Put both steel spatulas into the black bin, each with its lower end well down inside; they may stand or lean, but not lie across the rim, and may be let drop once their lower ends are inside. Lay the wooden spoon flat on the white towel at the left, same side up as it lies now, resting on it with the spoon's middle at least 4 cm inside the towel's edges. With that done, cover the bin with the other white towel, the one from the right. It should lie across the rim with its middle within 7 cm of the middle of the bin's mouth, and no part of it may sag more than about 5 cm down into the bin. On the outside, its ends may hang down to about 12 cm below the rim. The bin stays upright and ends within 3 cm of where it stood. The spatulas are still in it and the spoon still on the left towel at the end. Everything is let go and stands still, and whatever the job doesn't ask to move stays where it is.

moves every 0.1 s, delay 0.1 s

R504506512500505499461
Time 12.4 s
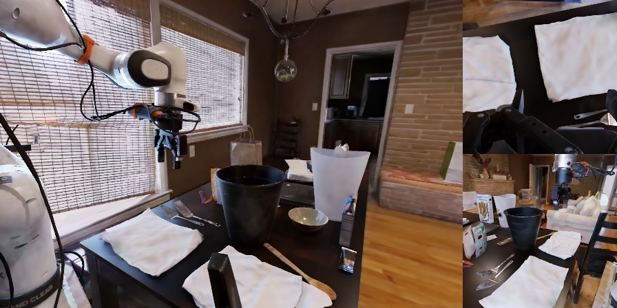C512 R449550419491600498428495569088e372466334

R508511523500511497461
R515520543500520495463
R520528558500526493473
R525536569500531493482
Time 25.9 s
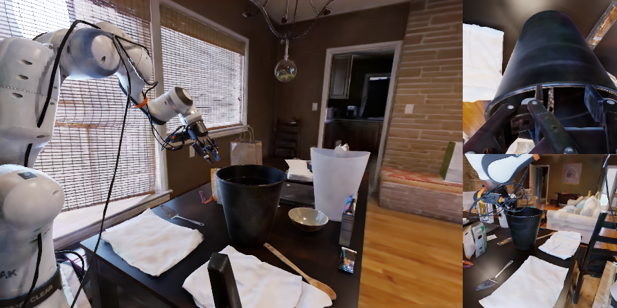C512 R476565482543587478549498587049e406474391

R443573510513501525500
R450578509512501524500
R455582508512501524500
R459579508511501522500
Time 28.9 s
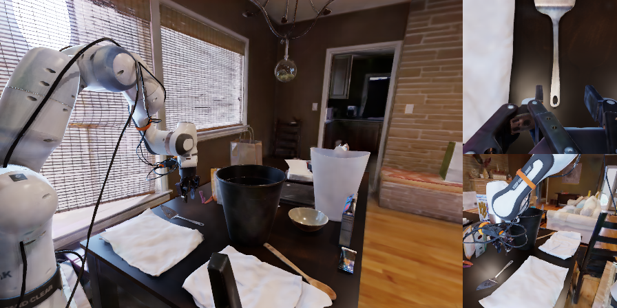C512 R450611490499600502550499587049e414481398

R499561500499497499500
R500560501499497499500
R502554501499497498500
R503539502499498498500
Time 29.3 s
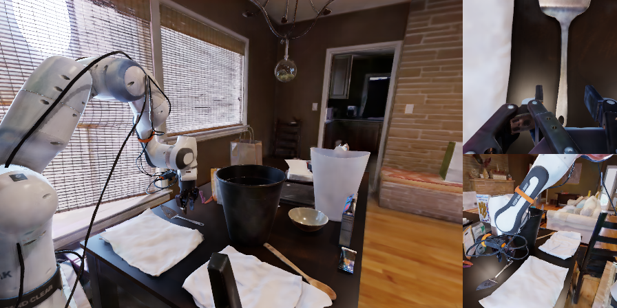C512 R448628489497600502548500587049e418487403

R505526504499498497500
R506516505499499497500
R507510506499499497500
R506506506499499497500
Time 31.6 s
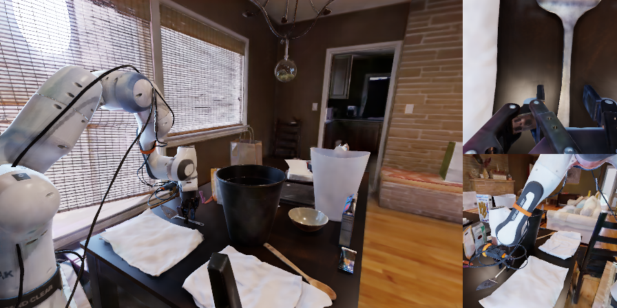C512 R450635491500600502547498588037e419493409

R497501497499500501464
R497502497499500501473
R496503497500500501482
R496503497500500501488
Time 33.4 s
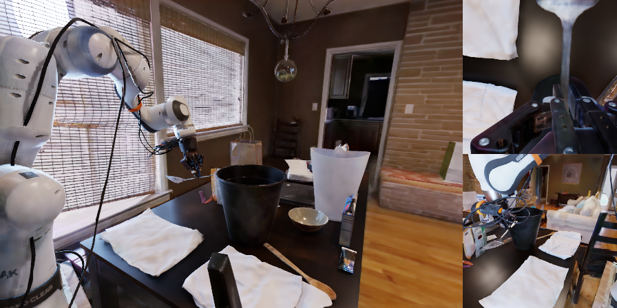C512 R465572481531593481548502588012e404472389

R554413488492500480490
R561421485492500480490
R566427483492500480490
R572436481492499481490
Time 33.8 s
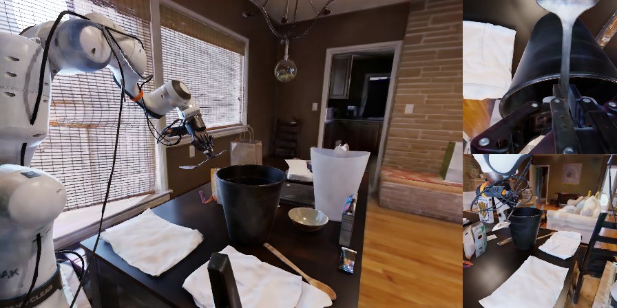C512 R482551474549582471550501587012e403471387

R575443478491498482490
R579450477491498483490
R582456476491498484490
R585464477491498484490
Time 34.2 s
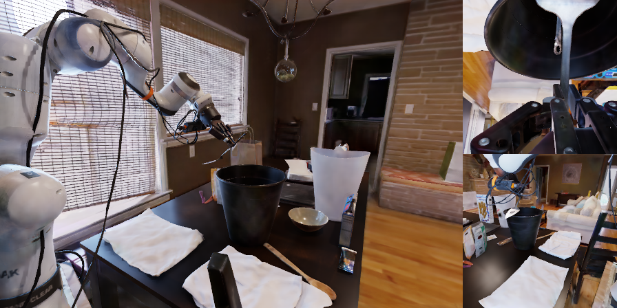C512 R502539465562570464551499586012e405471386

R587470478490497484490
R577500486492496486490
R566528492493496489490
R543553503497496493490
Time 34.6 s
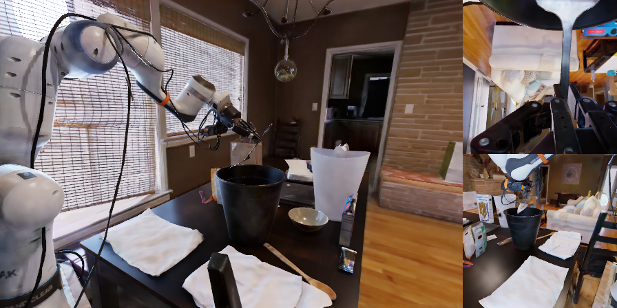C512 R525535454571555456552500585012e410474388

R524568510499496495490
R511561514501496497490
R505547514502496498490
R504522513503496499490
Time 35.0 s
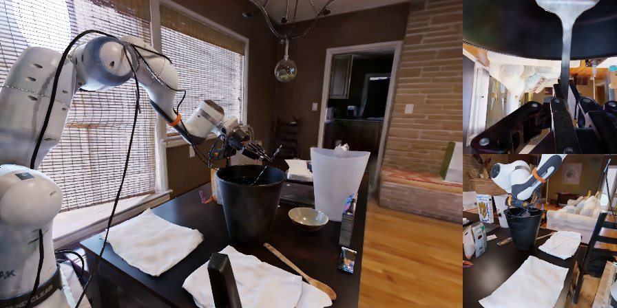C512 R533556452573551454552502585012e416479395

R504503511503495499490
R505492511503495499490
R504489510503496499490
R504489510503496499490
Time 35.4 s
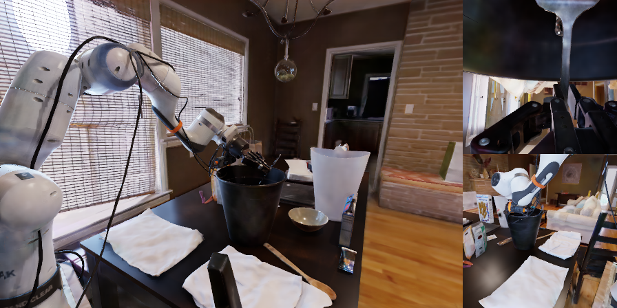C512 R533562453573550454552502585012e417482398

R504489510503496499490
R503490508503496499490
R501492505502498499490
R500496502
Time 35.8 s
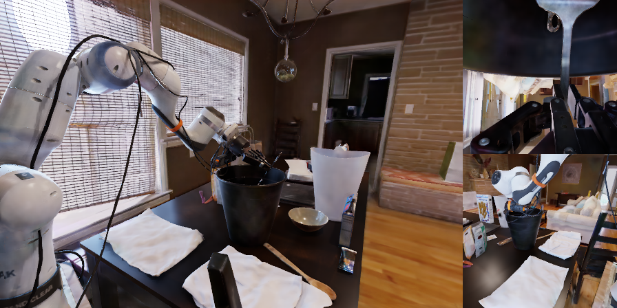C512 R534560455575551457550499587012e417481397

R498499501
R498502500
R499503499
R499503498
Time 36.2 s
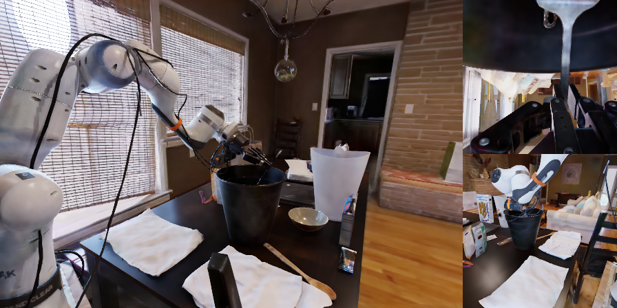C512 R534558456575551458549499587012e416481397

R500502498
hold
hold
hold
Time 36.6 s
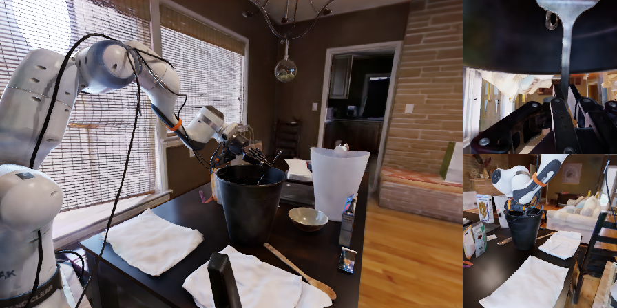C512 R533559455575551458549499587012e416481397

hold
R500499501500500500537
R500499501500500500537
R500498501500500500536
R500498501500500500526
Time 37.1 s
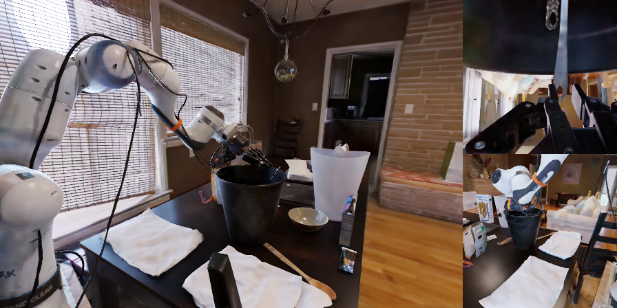C512 R533559455575551458549499587031e416480396

R494487502504502504517
R488477504508503508509
R494478487514507516500
R502482469519508522500
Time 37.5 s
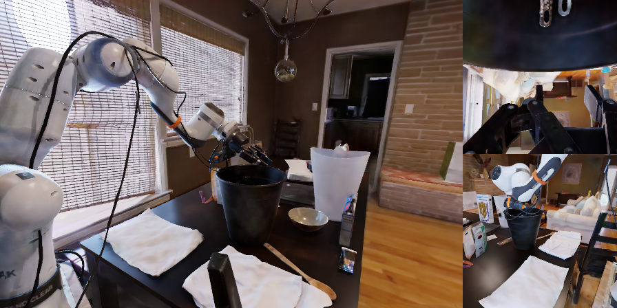C512 R532555455572557459552496585049e416478393

R518497446521509524500
R531511432522509525500
R534528425522509525500
R532539426523508525500
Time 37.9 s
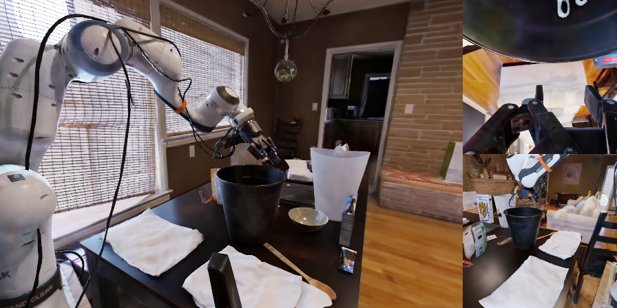C512 R540555437551579467563491577049e419475383

R527548433524508525500
R524554439525508525500
R521562448525509525500
R522570456525509525500
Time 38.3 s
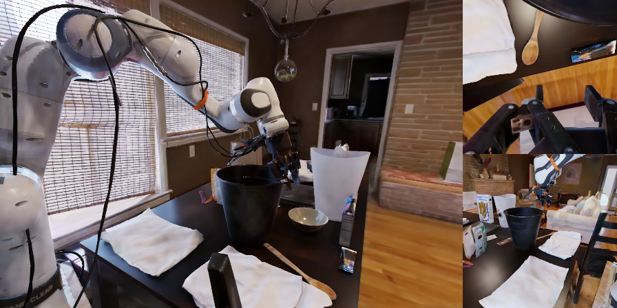C512 R548566415529594482572491568049e426475376

R520579466525508524500
R521584474525508524500
R519583484523507522500
R516580490521507521500
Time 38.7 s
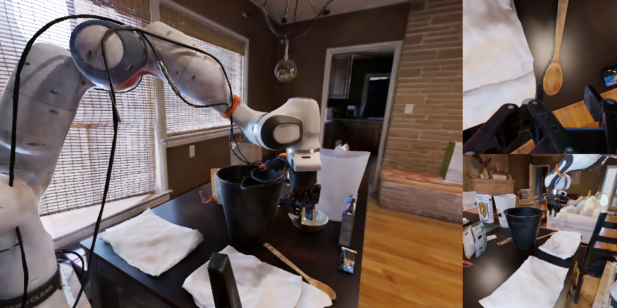C512 R552588399506600503581493558049e438482372

R513564499518505518500
R511548505515503514500
R509526511511501510500
R507510514508499506500
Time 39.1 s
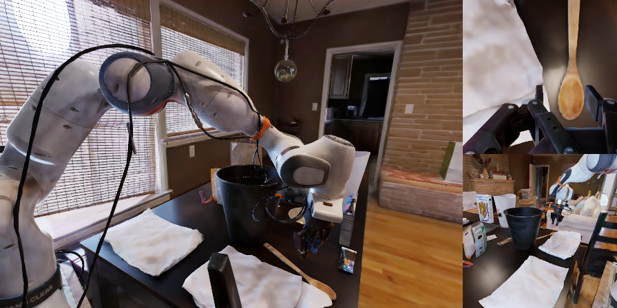C512 R554609393491598517586499551049e451494368

R505500515506499504500
R503497515505499504500
R501497512505499504500
R500499511505499504500
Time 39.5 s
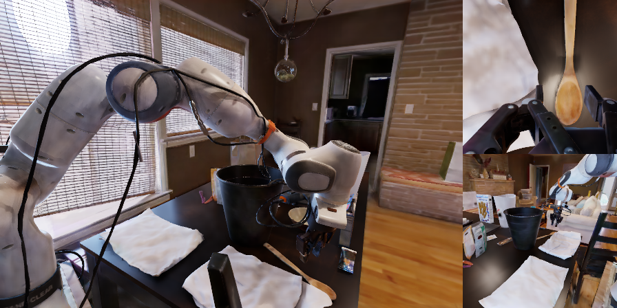C512 R555610395489597520586499551049e454497368

R502501508504499503500
R502502504503499501500
R502502501
hold
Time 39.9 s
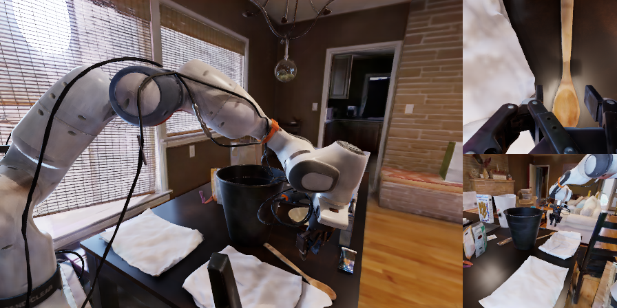C512 R555610397487596523586499551049e455498367

hold
R499498501
R499498501
R498499500
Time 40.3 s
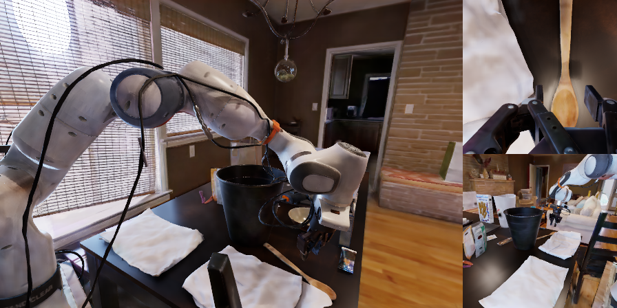C512 R556610397487596524586499552049e455499367

R498499499
R498499499
R498499499
R498499499
R498499499
R498511506
R498523512
R498542521
R499558528
R502561526
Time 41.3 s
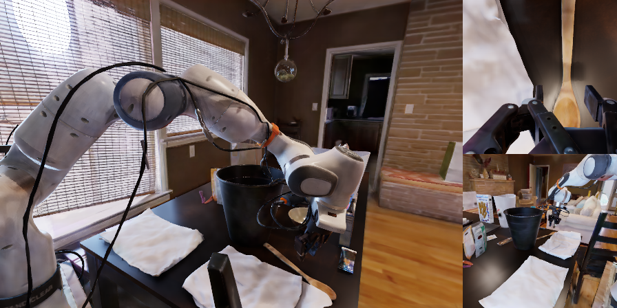C512 R554617401485596524585500553049e457502369

R503557521
R506543514499502498500
R509530509499502498500
R511519506500503498500
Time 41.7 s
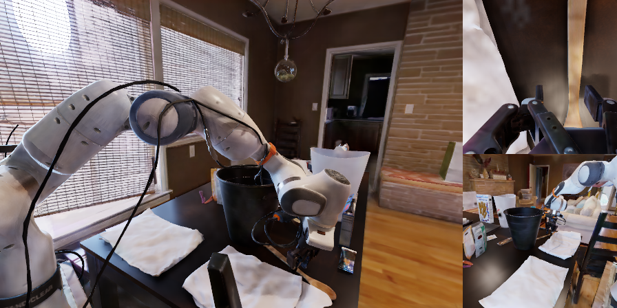C512 R551632406484596523584501554049e459508372

R512513505500503497500
R511510505500503497500
R510508504500502497500
R510507504500502497500
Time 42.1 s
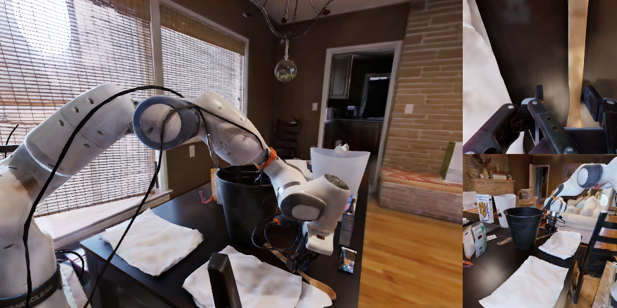C512 R551634406484596523585501553049e460510372

R510506504500502497500
R510506504500502498500
R509506504500502498500
R508506504
R506505503
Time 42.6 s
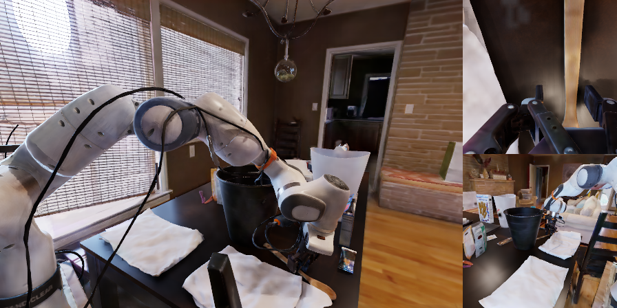C512 R553634407486596524585500553049e461511373

R503503501
R500500500500500500500
hold
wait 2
R499500500500500500460
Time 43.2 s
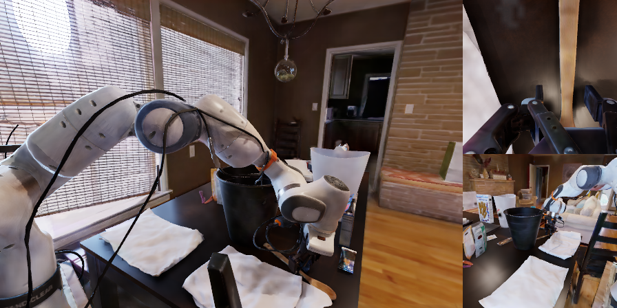C512 R554635407486596524585499552049e461512373

R499499500500500500460
R498499500500500500460
R497500499500500501464
R496501499500500501473
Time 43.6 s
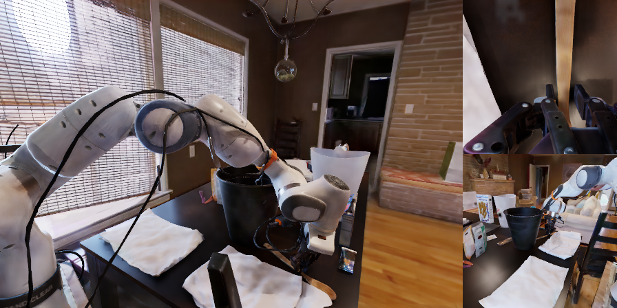C512 R555634408487596524585498552018e461512373

R495501499499500501482
R495501499499500501487
R494501499499500501487
R498489493499500501487
R502476487
R505454477499499501490
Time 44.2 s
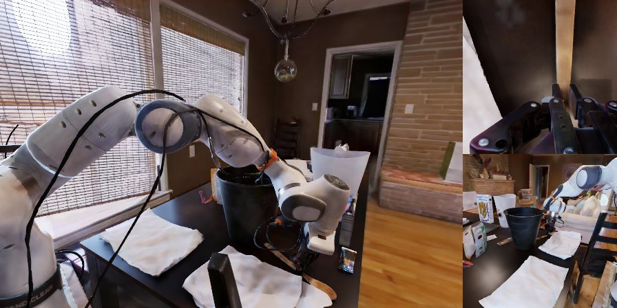C512 R555634408487596524585498552014e461511372

R508432469500498501490
R487423470500492500490
R464423472500485500490
R434443482500480500490
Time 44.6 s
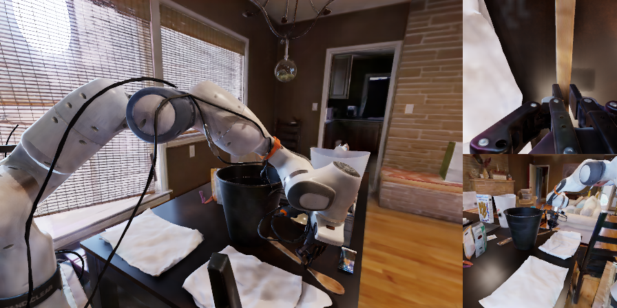C512 R555621401486596524584499553014e458505370

R412463491500477500490
R399477499499476500490
R397485504499475499490
R399487509500475497490
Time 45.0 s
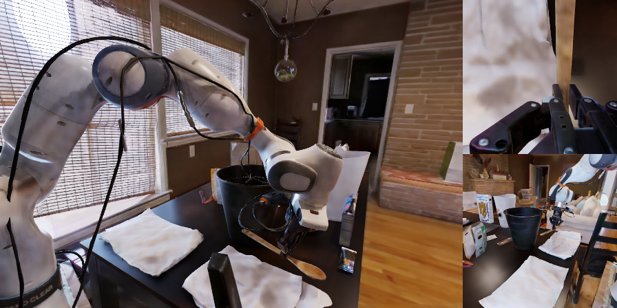C512 R535612399479595521573501569014e446489368

R402487512500475496490
R405487516500475495490
R408487519500475495490
R412488525501476495490
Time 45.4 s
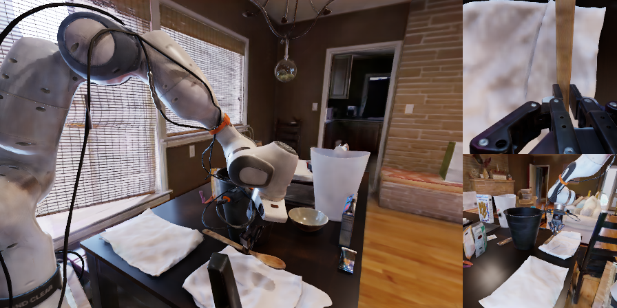C512 R503612407473595515553502585014e431476368

R416489529501476495490
R421491533501477495490
R425492536501477495490
R428493538501477495490
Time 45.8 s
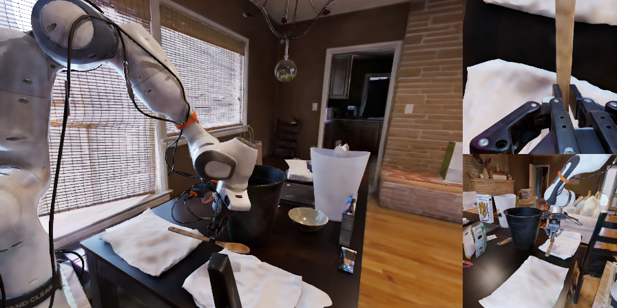C512 R477611418470595509533502594014e419470369

R430494540501477495490
R431495541502478495490
R432496542502478495490
R436499541502480496490
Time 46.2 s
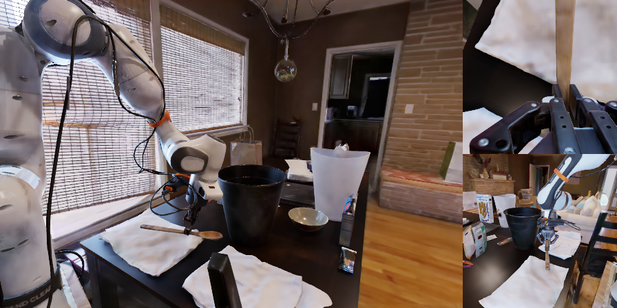C512 R454612432469595502511501599014e411468372

R439502540502482496490
R454510533502487496490
R467518526502490497490
R483528517502494498490
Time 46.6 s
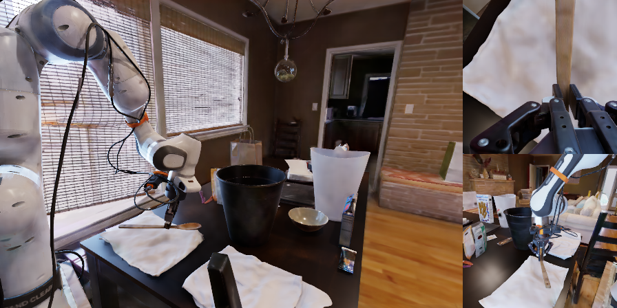C512 R435614442471596498494501600014e408468376

R494535511502496498490
R501537508
R504535507
R506523506502498498490
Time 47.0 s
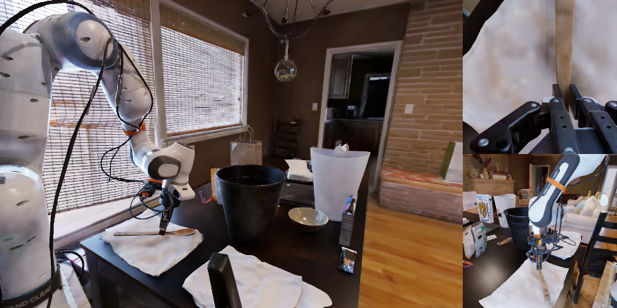C512 R432625443471596497493501600014e412471381

R507512507502498498490
R508502508502498498490
R509498509502497498490
R509496510502497497490
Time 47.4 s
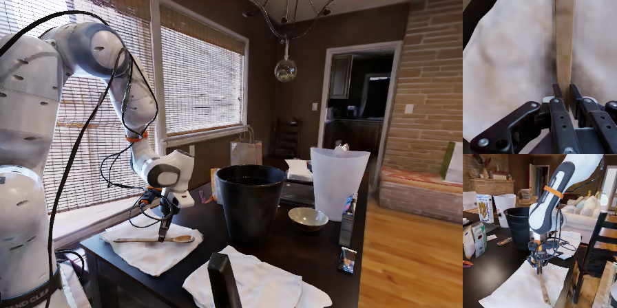C512 R432629443470595497493501600014e415473384

R509496509502497498490
R508497507502498498490
R505499504
R503500502
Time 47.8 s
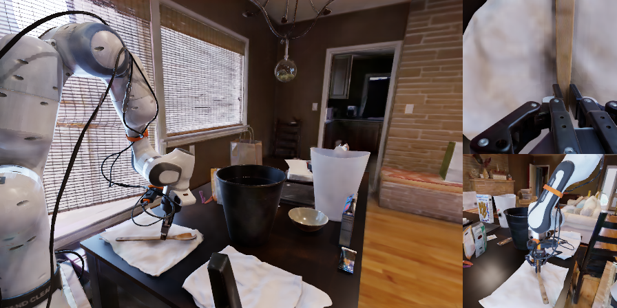C512 R434627445472596498492499600014e415473384

hold
hold
hold
hold
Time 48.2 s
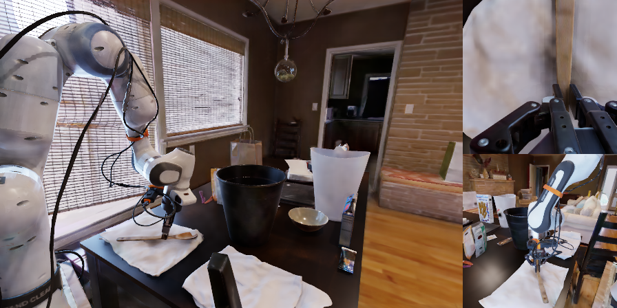C512 R434627445472596498491499600014e415473384

hold
R500500500500500500535
R500499500500500500535
R500499499500500500534
R500498499500500500525
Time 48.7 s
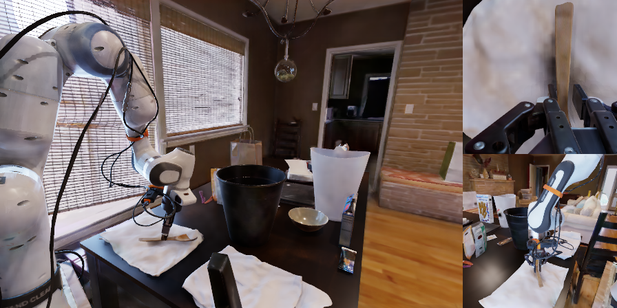C512 R434627445472596498491499600028e415473384

R500486499500496499516
R500474499501493498508
R506454494502486495500
R512436487503480494500
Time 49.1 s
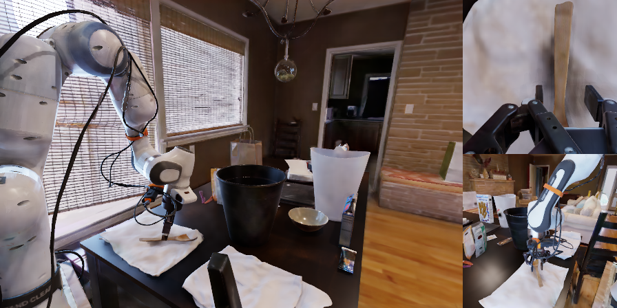C512 R435624446475597499485497599049e412471381

R528435470503476493500
R542442455503475492500
R553457441502475492500
R557469435501475493500
